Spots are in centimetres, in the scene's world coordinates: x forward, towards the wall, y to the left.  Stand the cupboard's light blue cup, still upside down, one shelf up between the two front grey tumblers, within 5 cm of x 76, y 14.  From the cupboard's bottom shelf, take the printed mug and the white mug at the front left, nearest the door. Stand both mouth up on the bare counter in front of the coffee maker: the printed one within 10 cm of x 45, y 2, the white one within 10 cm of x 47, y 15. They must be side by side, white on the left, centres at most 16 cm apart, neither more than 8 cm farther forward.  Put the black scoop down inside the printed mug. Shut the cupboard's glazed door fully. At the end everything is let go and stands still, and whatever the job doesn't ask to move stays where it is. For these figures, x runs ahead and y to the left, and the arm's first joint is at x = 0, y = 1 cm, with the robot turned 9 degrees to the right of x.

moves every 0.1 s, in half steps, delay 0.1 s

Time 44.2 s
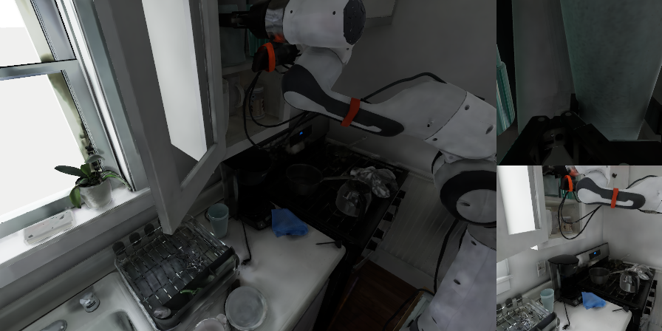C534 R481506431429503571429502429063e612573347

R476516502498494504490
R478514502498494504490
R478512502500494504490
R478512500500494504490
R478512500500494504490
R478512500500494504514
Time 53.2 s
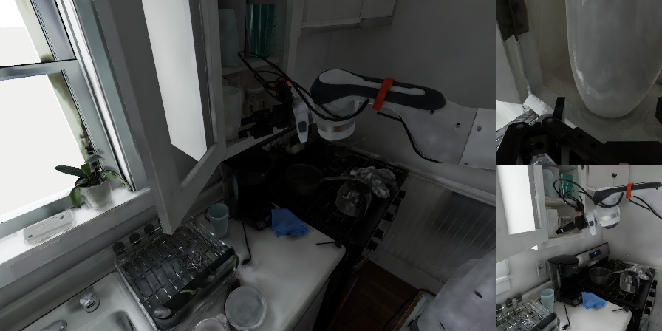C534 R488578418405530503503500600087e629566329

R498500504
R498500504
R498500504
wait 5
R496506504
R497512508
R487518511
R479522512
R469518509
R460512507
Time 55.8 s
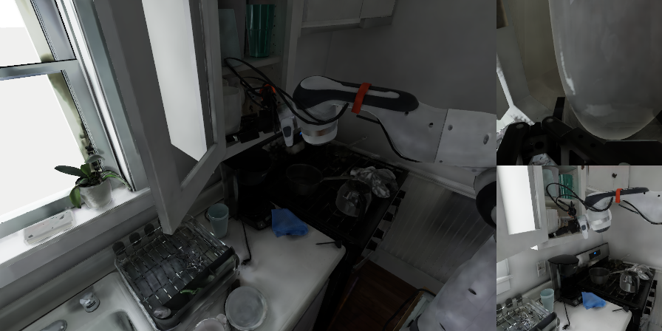C534 R478583420404529501502501600087e623568336

R484496501
R484496501
R486498501
R486498501
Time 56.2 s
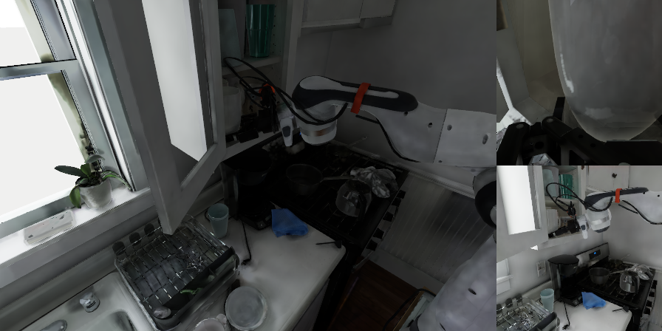C534 R477582420404529502502500600087e622568336

R490500503
R496500502498502498460
R500500502498502500460
R502500502498500500460
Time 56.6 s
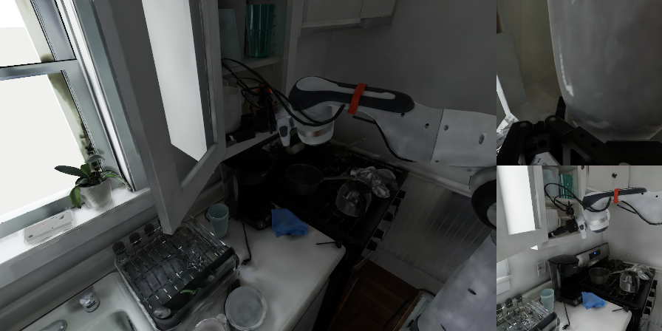C534 R476582420404530503503500600079e622568337

R502500500498500500460
R502500500498500500460
R502500500500500500460
hold
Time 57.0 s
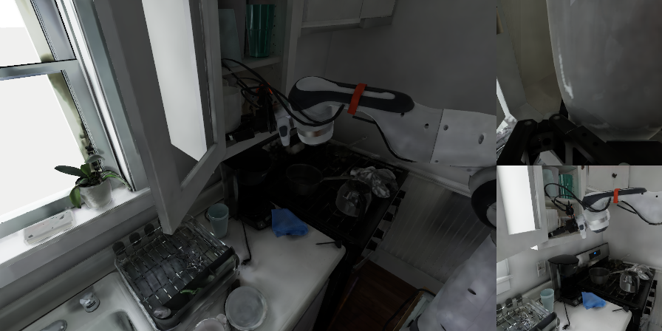C534 R476582420404530503503500600078e621568337

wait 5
R504496500
R504494500
R506490499
R508484499
R508482499
R508480499
R508480499
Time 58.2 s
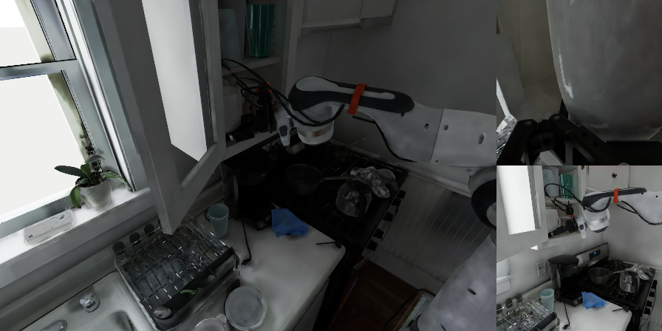C534 R476582420405530503503500600078e621568337

R508480499
R508480497
R508480497
R506480495
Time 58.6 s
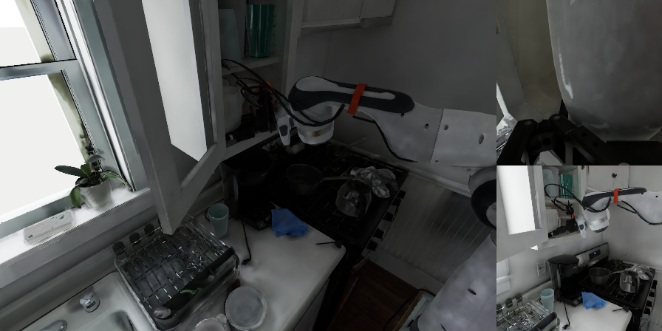C534 R476582421405530503503500600078e622568337

R505482494
R503488494
R504494496
hold
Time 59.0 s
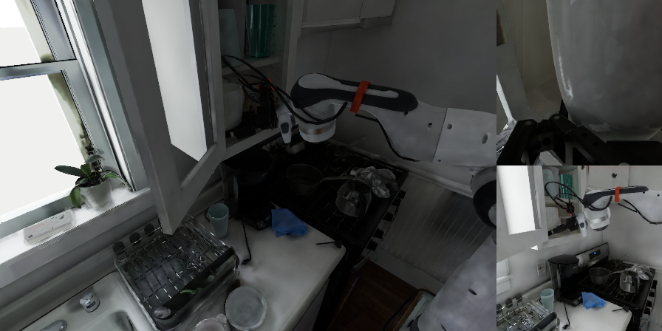C534 R477579420404529503503500600078e622568336

hold
R500504502
R500504502
R500504500
R500504500
R500504500
R500504500
R500504500
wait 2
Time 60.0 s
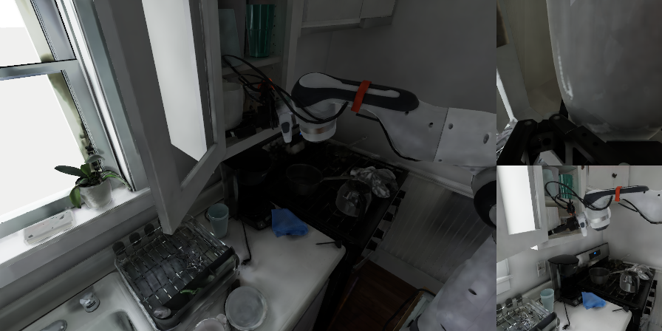C534 R477579420404530503503500600078e622568336

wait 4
R512498499
R524498500
R552494495
R580488491
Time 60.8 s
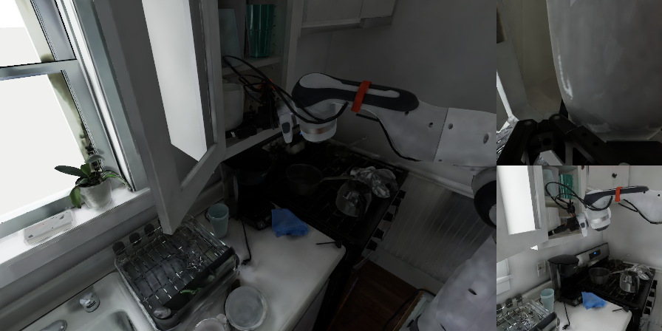C534 R478580421405530503503500600078e624568335

R573486488
R582480477502498504490
R587480466503496506490
R587480460505494506490
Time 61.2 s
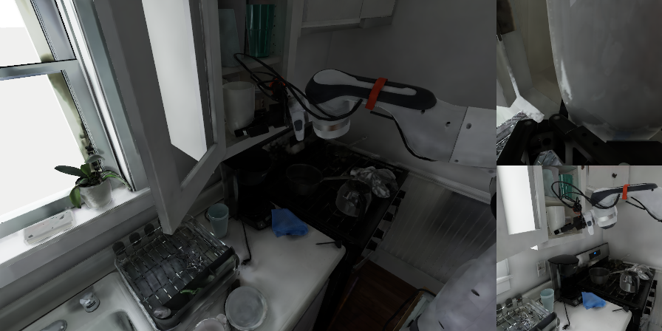C534 R488578420405531502502501600078e629566330

R592486454505492506490
R596490447506490505490
R597496443507490507490
R574498455505492508490
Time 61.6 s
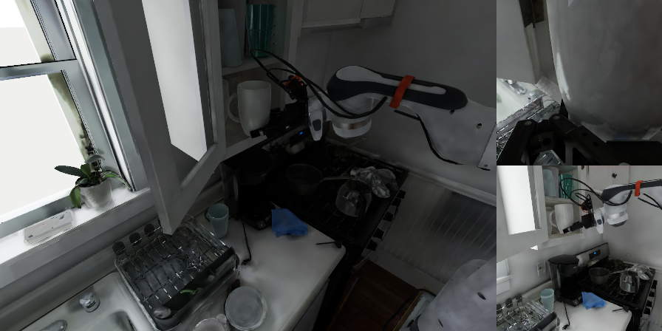C534 R501577414405531499498499600078e636566322

R570510454505492508490
R568522450505490508490
R574534445505490508490
R559524459505492508490
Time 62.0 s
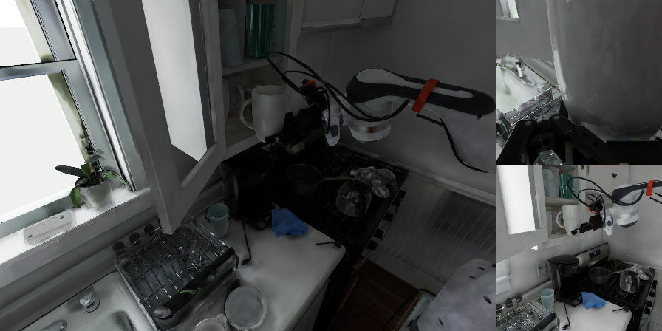C534 R510581408405531495494498600078e642566315

R554530457505492508490
R552538455505490508490
R554552449503490508490
R543538460503492508490
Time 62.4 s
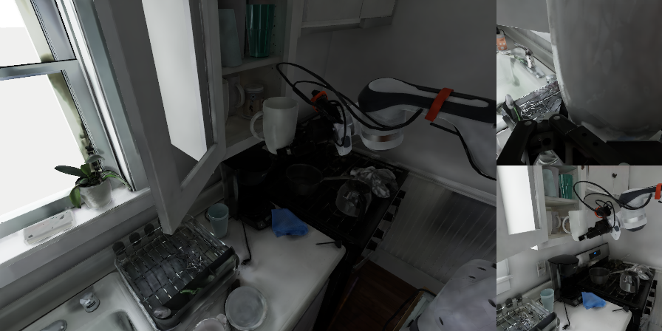C534 R517588402406532491490498599078e647567310

R539542460503492508490
R535548459503492510490
R534558457503490510490
R527544466503492510490
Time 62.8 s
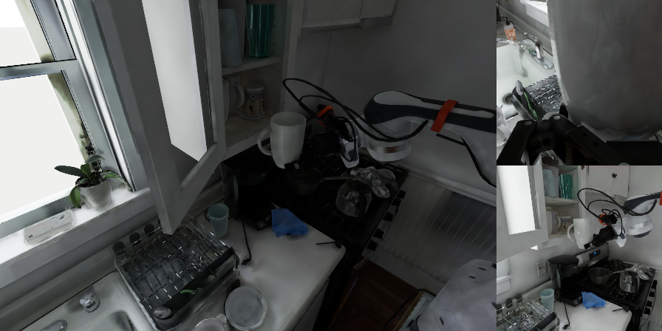C534 R522598397406533487486498599078e650568307

R525546466501492510490
R521550464501492510490
R521560460501492510490
R515544467501494510490
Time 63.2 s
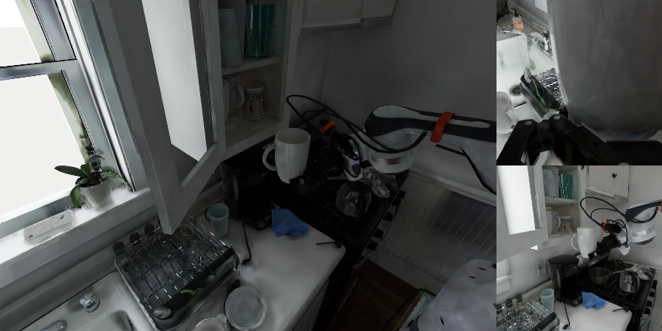C534 R526608393407534484482498598078e652569305

R513546467501494510490
R513548467503492510490
R513560465503492510490
R510542471501494510490
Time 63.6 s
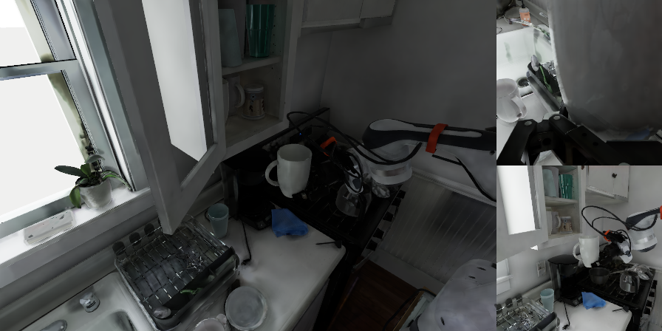C534 R528619389408534481479498598078e653569305

R508548471501494510490
R506552471501494510490
R505562469501494510490
R502548478501494510490
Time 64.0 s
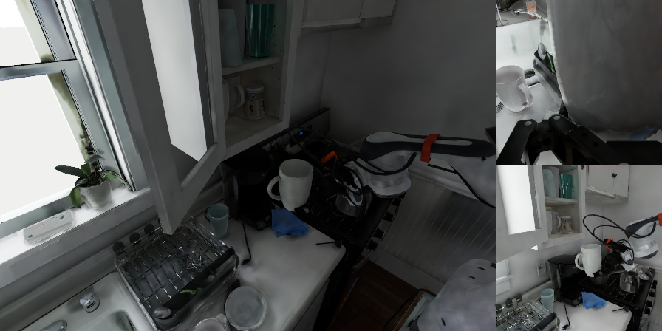C534 R530630385409535478477499597078e653569305

R498552480501496510490
R496558480501496510490
R494570478501494508490
R495554484501496508490
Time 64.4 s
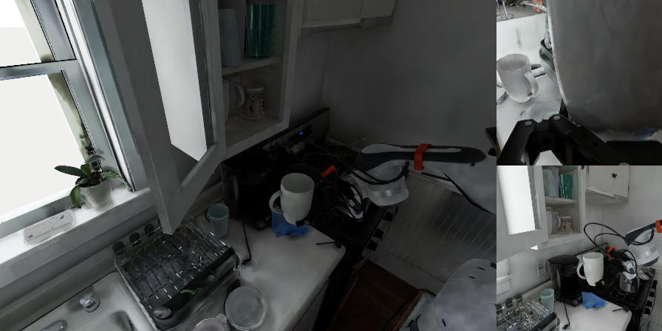C534 R531640382409534476474499597078e652569307

R493558487501496508490
R493562487501498508490
R493572485501496508490
R493558487501498508490
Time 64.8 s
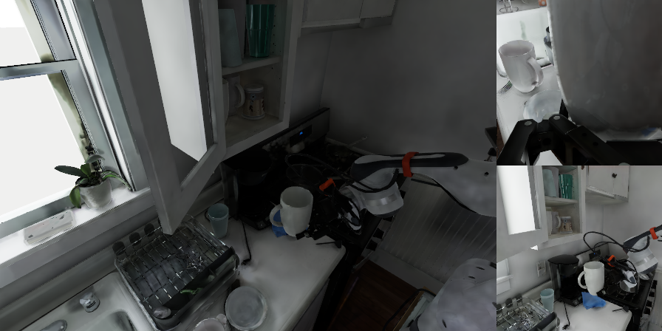C534 R531651379410535474472500596078e649567311

R491562489501498508490
R489566487501498508490
R489576485501498508490
R489560489501498508490
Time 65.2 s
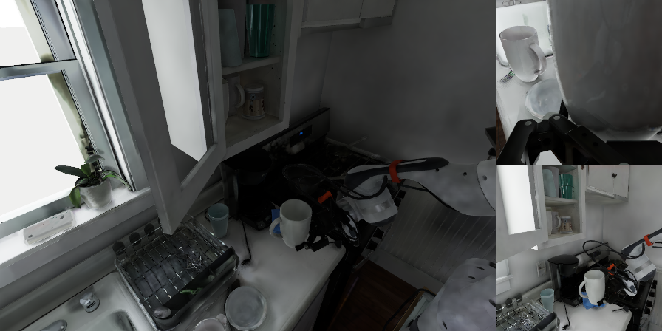C534 R531663376410535473471500596078e645566317

R489564489501498508490
R489568489501500508490
R489578487501500508490
R491562489501500508490
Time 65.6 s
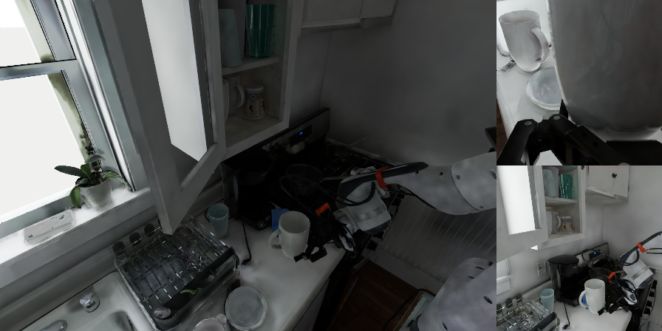C534 R531673374410534472470501595078e639566324

R491568489501500508490
R489574491501500508490
R489584489503502508490
R489568493503502508490
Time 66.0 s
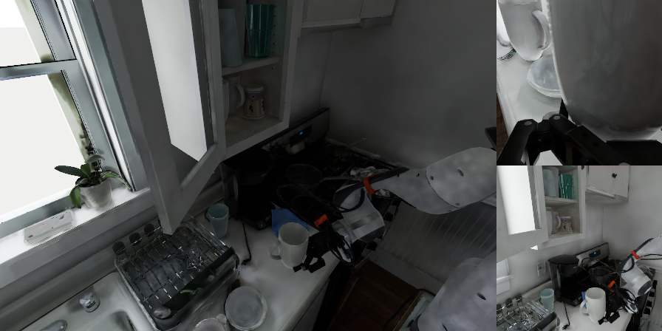C534 R531684372410533471470502595078e632566333

R488572495503502508490
R488572497503502508490
R486574499503502508490
R486564499503502506490
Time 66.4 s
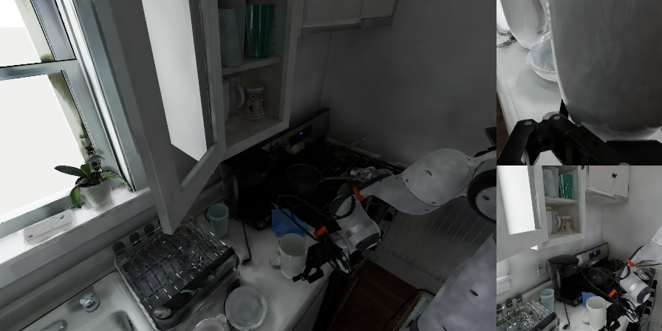C534 R531695370409531471470502595078e624569341

R486558501503502506490
R488550503505502506490
R488542505505502506490
R490536505504502504490
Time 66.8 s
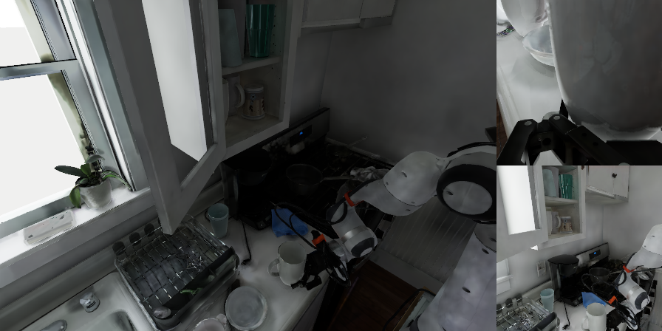C534 R531703369409530471471503596078e617572349

R490528505504502504490
R490524505504502504490
R492520505505502506490
R492520505506502505490
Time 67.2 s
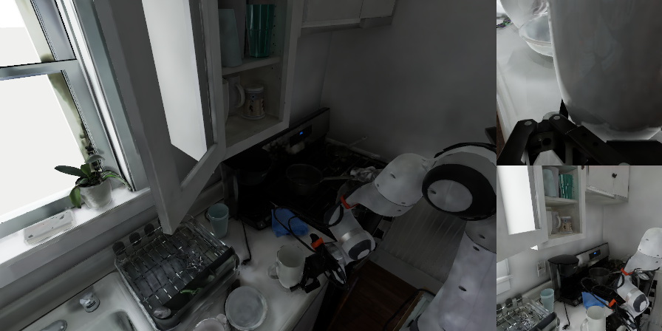C534 R531707369409530471471503596078e614574352

R494518505506502503490
R494516505506502503490
R494512503504500504490
R494508503504500504490
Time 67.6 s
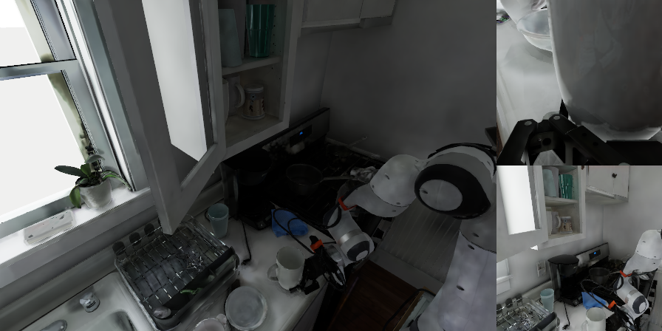C534 R530709369409530471471503596078e612576354

R496506502504500504490
R496504502504502504490
R498502502504502504490
R498500502506502503490
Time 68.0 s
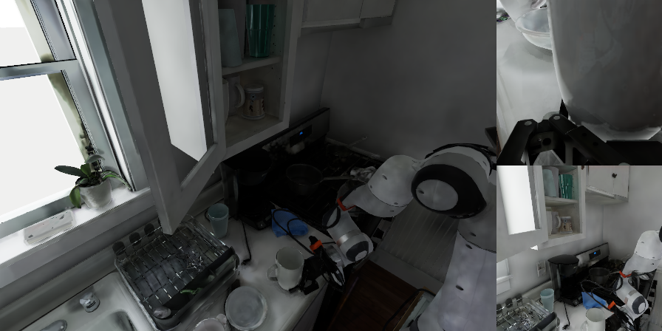C534 R530710369409530471471503596078e612576355

R498500502506502503490
R498500500504500504514
R498500496502500502508
R500502496502500500508
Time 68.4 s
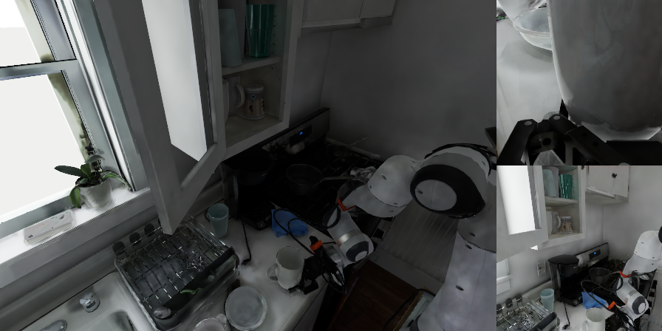C534 R530709370408529472471501596083e611576355

R502504498
R504506498
R504506498
R504506498
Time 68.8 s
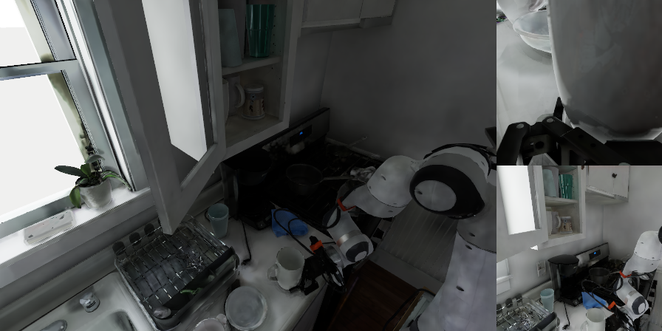C534 R529709370408528473471500596087e611576355

R504506498
R504506498
R504506498
R504504500
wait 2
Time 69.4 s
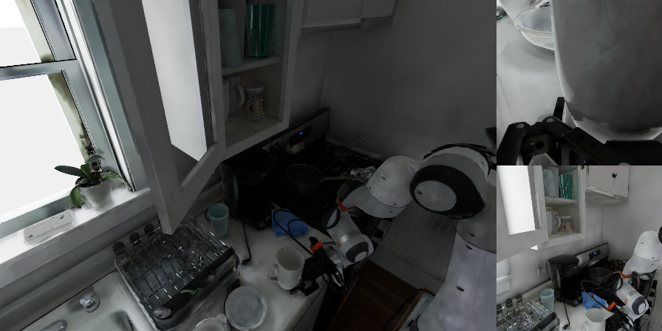C534 R530710370409530472471500596087e611576355

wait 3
R506496503
R510494505
R533488513
R554480521
R571464530506496501500
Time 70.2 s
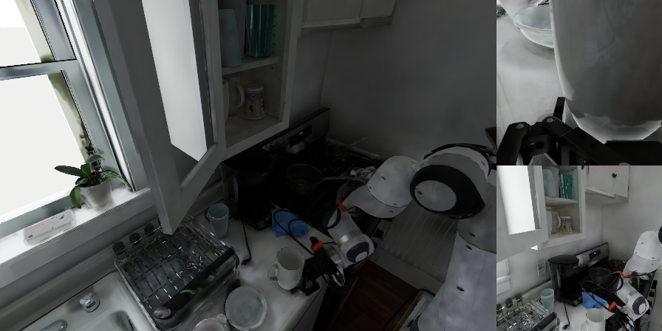C534 R532710371409531473472500596087e613576354

R579446535512492503500
R570424540526486504500
R558410541537480505500
R544400540547478504500
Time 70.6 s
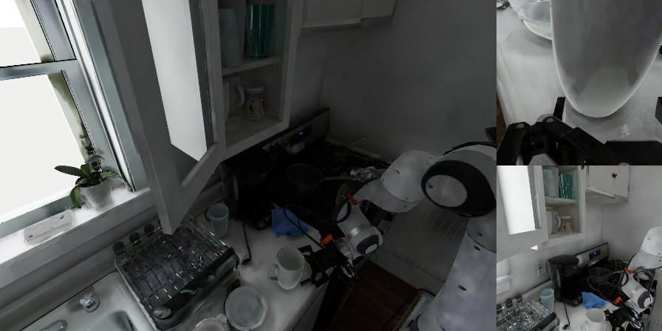C534 R542704377410533472467490594087e620572350

R538396541551478504500
R534392541554478503500
R532390539557480505500
R530386540557484505500
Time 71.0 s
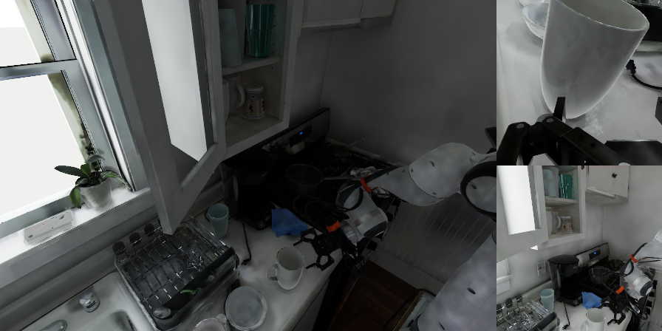C534 R544690385412538472459467585087e631567338

R528384540556486503500
R525382538558488503500
R521380536558490503500
R515378535560494501500
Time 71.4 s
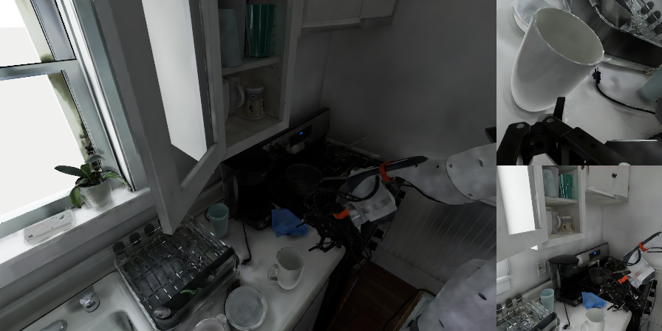C534 R546672392412543479456443570087e642566324

R511378535560496499500
R505376534560498497500
R501374534562498495500
R497374536562500493500
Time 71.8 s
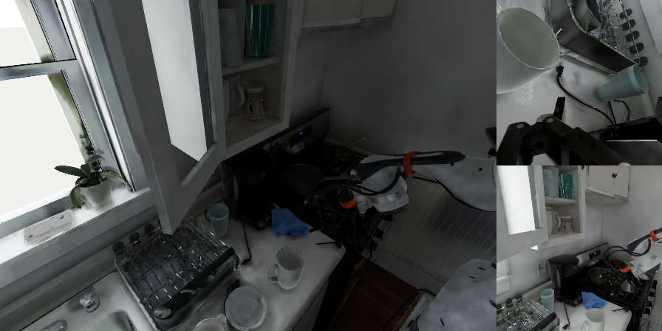C534 R545654398411546493457425551087e652568310

R492374541561502491500
R488376543559504489500
R484378544559504487500
R480380546559506485487
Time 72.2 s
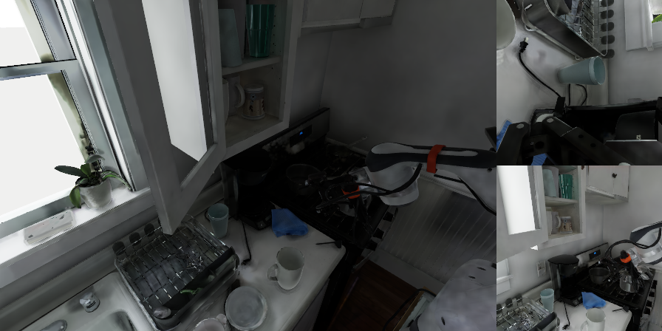C534 R543634403413548509457415529087e656571300

R476382548559508481487
R470384549556508479490
R466386551554510477500
R462390553552510475500
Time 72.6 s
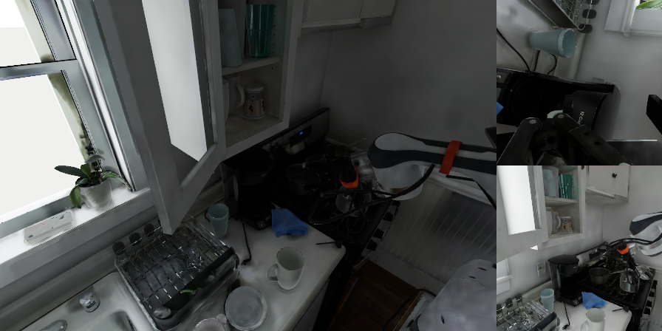C534 R539615409417548528451413505073e655573294

R459392556550512474500
R455396558548512472500
R451400562548512470500
R448408567545512468500
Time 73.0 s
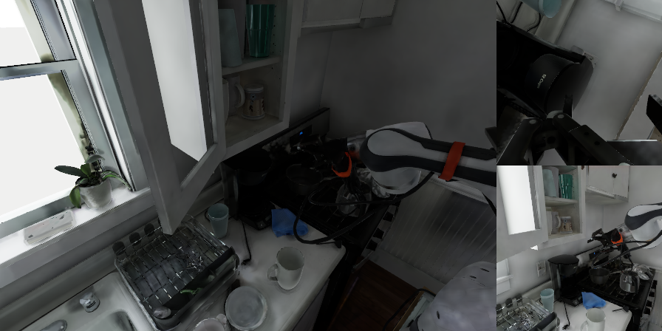C534 R535598414424547546442420485073e649574291

R446412571543514466500
R444418575541512464500
R442420577541512462500
R443422579539512462500
